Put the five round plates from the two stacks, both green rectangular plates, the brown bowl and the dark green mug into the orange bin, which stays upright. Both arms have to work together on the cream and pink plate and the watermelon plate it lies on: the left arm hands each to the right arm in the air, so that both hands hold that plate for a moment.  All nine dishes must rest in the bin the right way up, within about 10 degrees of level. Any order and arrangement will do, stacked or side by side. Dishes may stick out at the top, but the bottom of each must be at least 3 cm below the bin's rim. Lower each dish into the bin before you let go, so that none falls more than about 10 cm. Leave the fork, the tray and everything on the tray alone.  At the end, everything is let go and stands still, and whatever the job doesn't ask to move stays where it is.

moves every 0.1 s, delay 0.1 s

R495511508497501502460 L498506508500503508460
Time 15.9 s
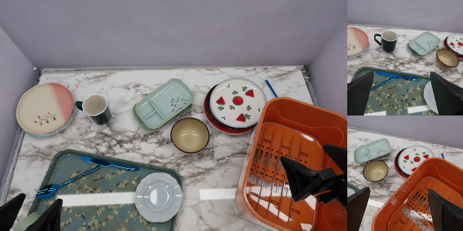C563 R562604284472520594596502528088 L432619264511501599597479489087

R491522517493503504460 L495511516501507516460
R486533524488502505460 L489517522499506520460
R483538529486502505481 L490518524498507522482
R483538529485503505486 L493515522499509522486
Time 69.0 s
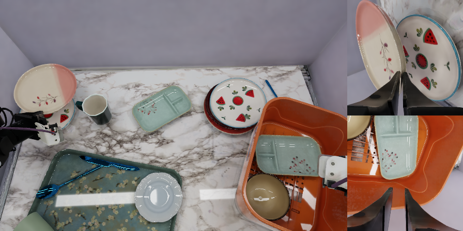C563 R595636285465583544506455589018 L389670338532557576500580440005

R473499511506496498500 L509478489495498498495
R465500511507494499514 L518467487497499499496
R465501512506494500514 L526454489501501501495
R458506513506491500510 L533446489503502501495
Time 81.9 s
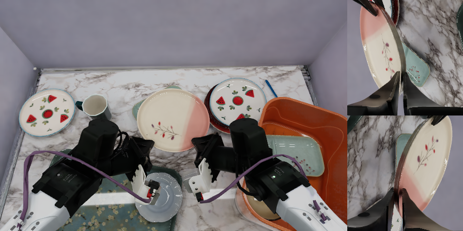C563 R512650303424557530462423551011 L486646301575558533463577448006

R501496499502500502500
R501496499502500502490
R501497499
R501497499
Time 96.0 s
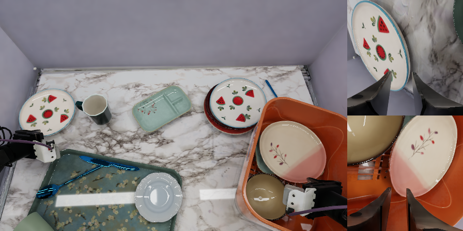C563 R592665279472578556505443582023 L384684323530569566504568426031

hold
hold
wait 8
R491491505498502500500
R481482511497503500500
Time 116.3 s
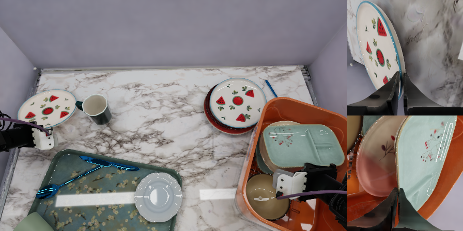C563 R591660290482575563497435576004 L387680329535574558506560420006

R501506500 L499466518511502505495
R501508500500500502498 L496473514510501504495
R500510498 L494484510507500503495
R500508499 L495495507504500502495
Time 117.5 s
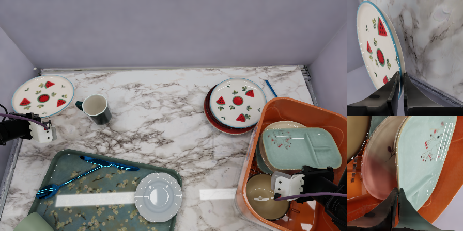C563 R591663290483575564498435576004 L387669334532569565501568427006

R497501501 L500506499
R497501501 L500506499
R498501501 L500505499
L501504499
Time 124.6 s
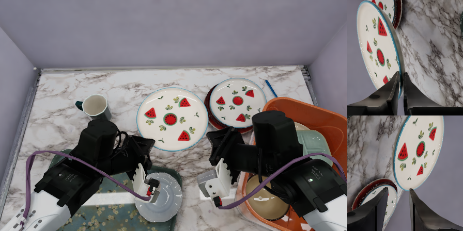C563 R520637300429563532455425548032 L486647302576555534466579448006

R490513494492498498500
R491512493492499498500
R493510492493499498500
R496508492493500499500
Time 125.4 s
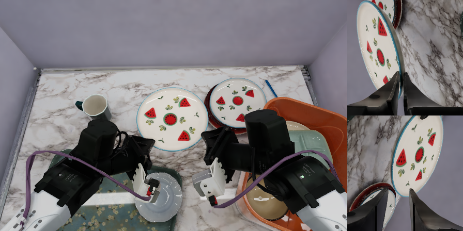C563 R518638300429563530454425548032 L486647302576555534466579448006

R500509492493501498500
R502508494494501499500
R502504497497501499500
R501502498
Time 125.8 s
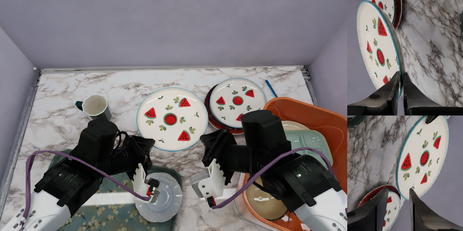C563 R518640298430566526453429553032 L486647302576555534466579448006

hold
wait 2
R496499504503500502500
R492499507504501503500
R490503509504500503500
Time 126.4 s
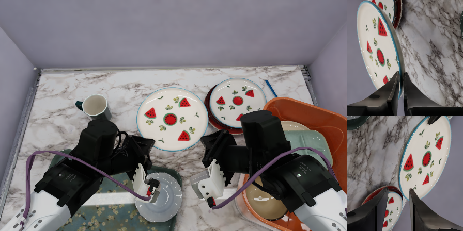C563 R517640298429566526454429553032 L486647302576555534466579448006

R490509509503500502500
R492515510
R493518509
R495514508
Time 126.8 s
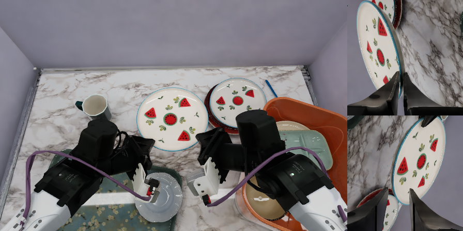C563 R514641300428564527455427551032 L486647302576555534466579448006

R496511507
R497511507
R498510506
R497512505
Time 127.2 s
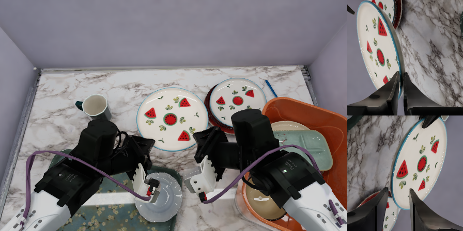C563 R513643302428563527455427551032 L486647302576555534466579448006

R498512505
R498511504500501499500
R500511503
R501510503500501499493
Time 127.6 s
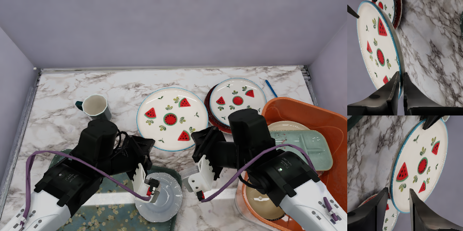C563 R512644302427564527455427551032 L486647302576555534466579448006

R501509503501501499493
R501509503501501499484
R501509502500501499489
R502509502501501499484
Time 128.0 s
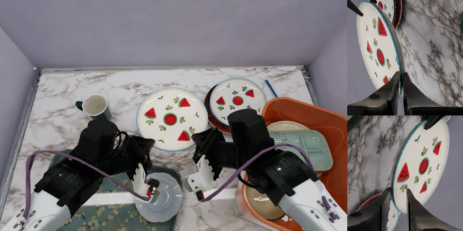C563 R512645302428564526455428552016 L486647302576555534466578448006

R501505503502501499491
R501504503502501499488
R500501504503500500495
R500500504
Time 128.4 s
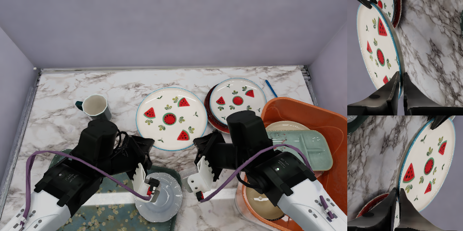C563 R512646302428565526455429553005 L486647302576556534466578448006

R500501504
R500500504
R500500503 L501499499
R501500503 L502499499
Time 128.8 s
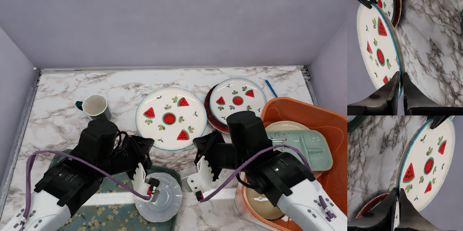C563 R512647302428564526455428553005 L486647303575556535466578448006

R501500502 L502499499
R501500502 L502499498
L502498498
L502498498
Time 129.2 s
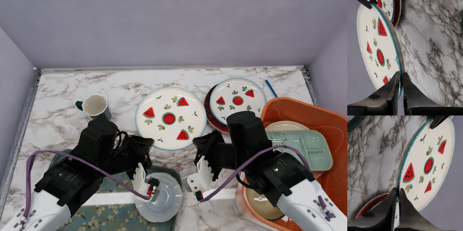C563 R512647302428564527455428552005 L486647303575556535466578448006

L502498498
L502498499500502499540
L502498499500501499540
L500500499499501500534
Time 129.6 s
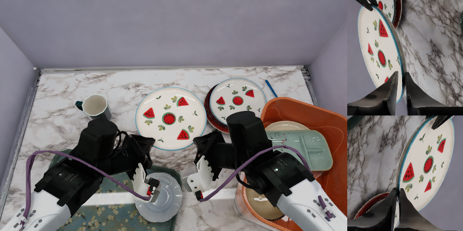C563 R513648303430566528454428552005 L488646302579553532466580450043

R497494499 L494506500498497503500
R497492498 L489502496497496504500
R497492498 L486499491497496504500
R497492498 L482494487497496504500
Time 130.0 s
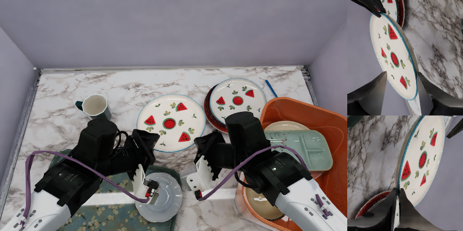C563 R513649303430566528454429553005 L488645301579553531466580450046

R497492498 L480491484497496504500
R497493498500499502496 L477497482494495505500
R497493499500500502496 L475509479489494507500
R515493498497504500500 L470516488482488508485
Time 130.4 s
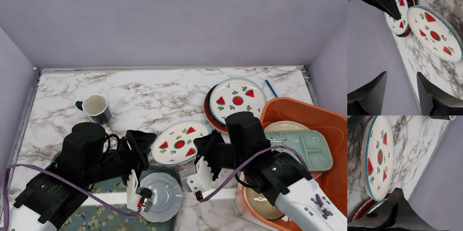C563 R512647303428564527453427549000 L486635297582547533468585458046

R532494497494508498500 L464518497477482508485
R533496497493508498500 L467520502478482507489
R500500500500500500500 L500500500500500500500
R500500500500500500500 L500500500500500500500
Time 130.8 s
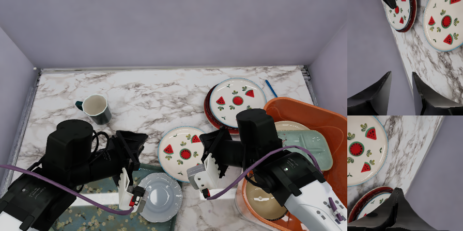C563 R518643305429562532457425549000 L482630297580548536472583452031

R497505498 L500503500
R504510498496502499500 L494512499495497503500
R505512497494503498500 L492517499493496504500
R505512497494503498500 L491518499492495505500
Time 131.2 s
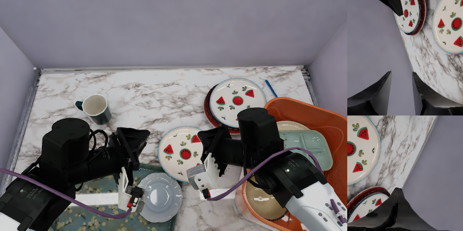C563 R514641305426559532456422544000 L484627298583543535473587459031

R506514496493503497500 L490519499492495505500
R506513496493503497500 L490519500492494505500
R506513496494503497500 L490519500492494505500
R506513497494503498500 L491518499493495505500
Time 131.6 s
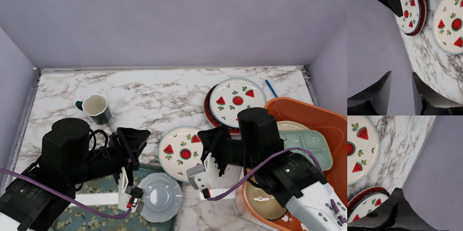C563 R515641305426560532456422545000 L484627297583543535472587458031

R505511498495503498500 L492516500493495504500
R504510499495502498500 L494513500495497503500
R504509500496502498500 L497509500496498502500
R503507501498502499500 L499506500
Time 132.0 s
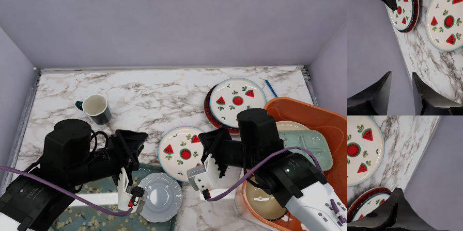C563 R515643304428562530455425548000 L482630297580548536471583453031

R502503502 L501504500
L501502501
L501501501
hold
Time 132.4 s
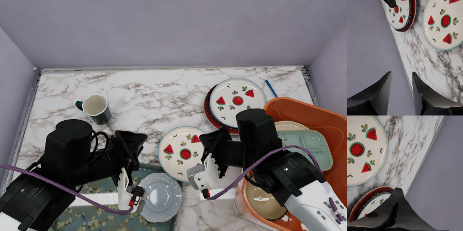C563 R516644304429563530456426550000 L482631297580549535471582452031

hold
hold
R499497501
R499497501
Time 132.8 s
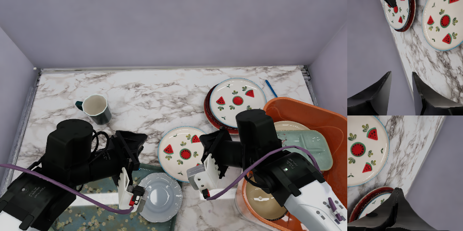C563 R516644304429563530456426550000 L482631297580549535471582451031

R499498500
R500498500
hold
hold
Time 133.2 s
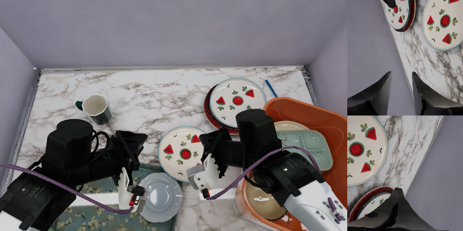C563 R516644304428563531456425550000 L482631297580549535471582451031

hold
R504495490499498500531 L501506503494497498500
R507491481498497500531 L501514505488493496500
R511486473498496500527 L501520507481490494500
R512483467498495500500 L501520507478488493500
R511482467498495501500 L500518507476487493500
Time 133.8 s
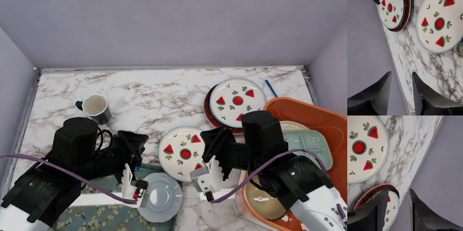C563 R519640301428562531456425549031 L483637298579552533476575438031

R510484468498495501500 L500515508476486493500
R506492477498495501500 L500510508477486493500
R502497485498496500500 L499509507477486493500
R500502490498496500500 L499510505476486494500
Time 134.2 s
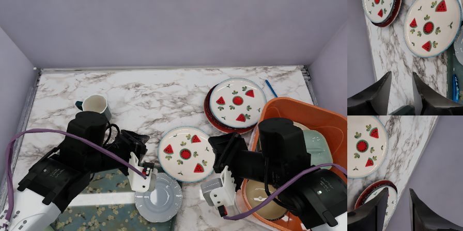C563 R522635295427561532457423548031 L483643301577555532488561421031

R498505492497497500500 L498510504475486494500
R498504493497497500500 L499511503475486494500
R498503493498497500500 L499511502475486494500
R498503493498496500500 L499510501475485494500
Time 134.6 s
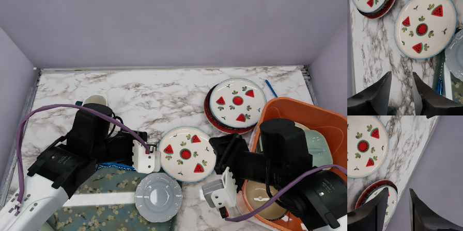C563 R522635295427561531457424548031 L483648303575559529502542409031

R498502494498497500500 L499510502475485494500
R498502495 L499509502475485494500
R499501498 L499509502475485494500
L499509502475485495500
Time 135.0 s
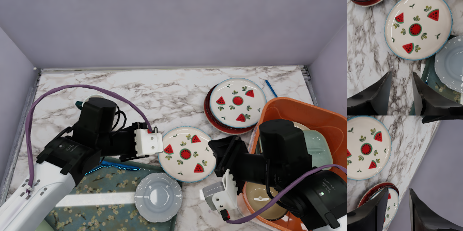C563 R522636293427562528455425549031 L483652305574562527517521404031

L500508501475485495500
L500508501475485495500
L500508501475485495500
L499509501476485495500
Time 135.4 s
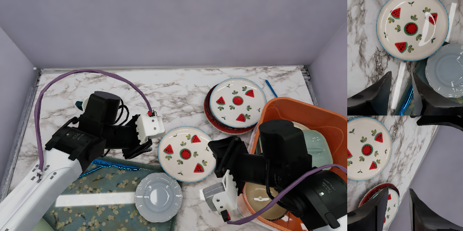C563 R521636293426562528455425548031 L483656306572565523531499405031

L499508501476484495500
L500508501476484495500
L500507502476484495500
L501507503476484496500
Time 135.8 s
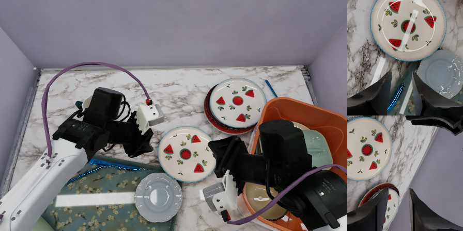C563 R521636293426562528455425548031 L483660308571568520545479413031

L500508502476484496500
L500508502476484496500
L500508501476484496500
L500508502476484496500
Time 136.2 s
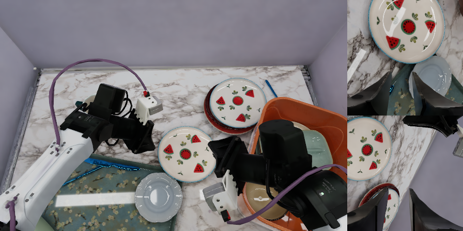C563 R521636293426562528455425548031 L483664309570570516556461427031

L501508502476484496500
L501509502476484496500
L500509502477484497500
L500508503479485497500
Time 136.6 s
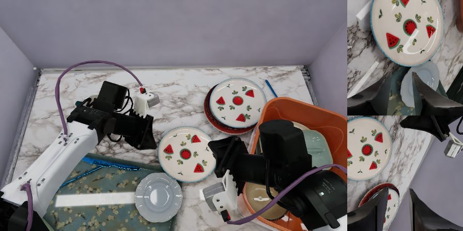C563 R521636293426562528455425548031 L484668311569572512565446447031

L500507503480485497500
L500506503482487497500
L500506503483488498500
L501505503485489498500
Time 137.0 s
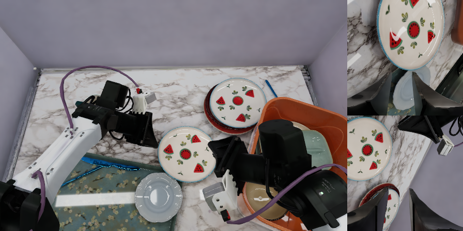C563 R521636293426562528455425549031 L484672313568573509571438465031

L501505502486490498500
L500505502487491498500
L500504502488492498500
L499504503489492498500
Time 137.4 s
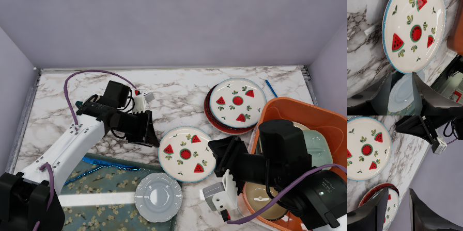C563 R521636293426562528455425548031 L485675314567573507573435479031

L499503501490493498500
L500502501491494498500
L500502501492495498500
L501502502493495498500
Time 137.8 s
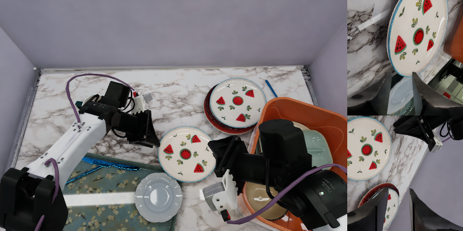C563 R521636293426562528455425548031 L485677314567574506574434488031

L501502502493495498500
L502502502496497498500
L503502502498498498500
L503502501
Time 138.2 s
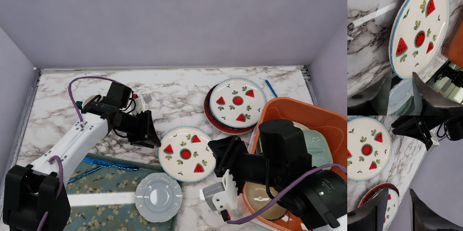C563 R521636293426562528455425548031 L485679314567574505574433494031

L504503499499500498500
L503504498
L502504497
L501504497
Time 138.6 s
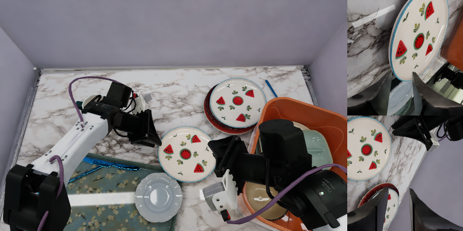C563 R521636293426562528455425548031 L485679315567574506574433494031

L501503497
L502502497
L501502497
L501502497
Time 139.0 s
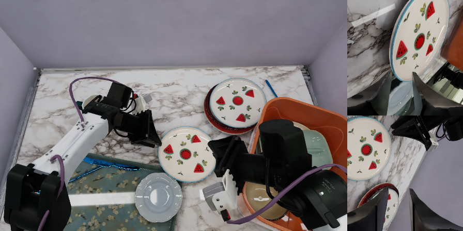C563 R521636293426562528455425548031 L486680315568573505573432495031

L500502497
L500502497
L500502498
hold
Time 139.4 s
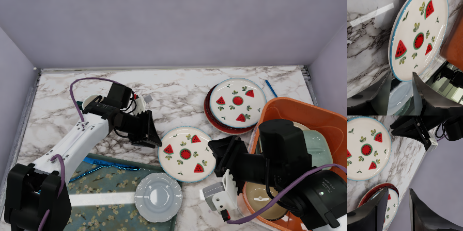C563 R521636293426562528455425548031 L486680315569573504573432495031

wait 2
L499504499498500501500
L498506499497500502500
L497509500496500502500
L497508502496500502500
L498501504
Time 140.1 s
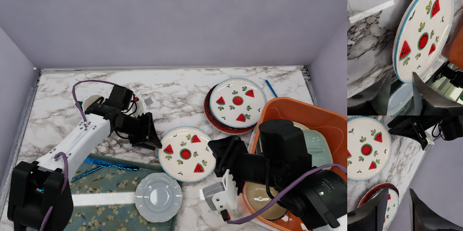C563 R521636293426562528455425548031 L486684314568574501574432498031

L499494506501500500500
L500492506
L502492506503500500500
L503494505503500500500
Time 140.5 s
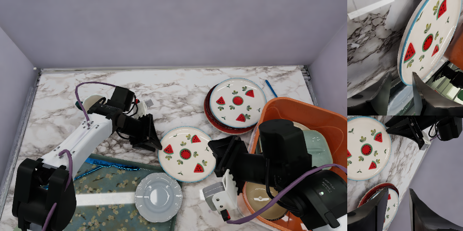C563 R521636293426562528455425548031 L486686314567574500574433499031

L504495505503500500500
L504496505503500500500
L504497505503499500500
L504499504
L505500503
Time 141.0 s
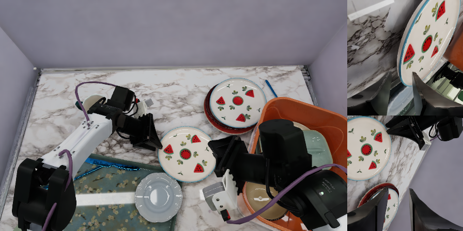C563 R521636293426562528455425548031 L486685315568574501574432499031

L506502501
L507502500
L508503499
L509503498
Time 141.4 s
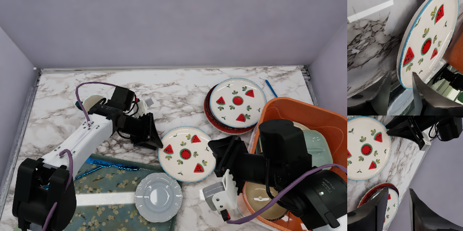C563 R521636293426562528455425548031 L487686315568573502573432499031

L509504498
L509504498
L507504498
L505504498
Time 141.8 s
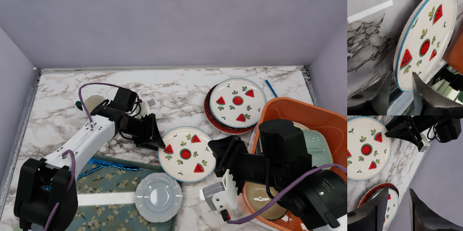C563 R521636293426562528455425548031 L489686315569573502573431499031

L503503499
L503502500
L502501500
L502501500
L502501500
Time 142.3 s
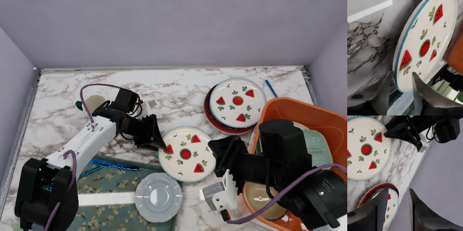C563 R521636293426562528455425548031 L489687314569573502573431499031

hold
hold
L499501502
L499500502
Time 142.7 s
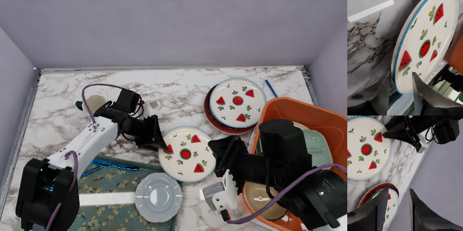C563 R521636293426562528455425548031 L490687314568574502574433498031

hold
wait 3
L501498502500499500500
L501498501
L501498500
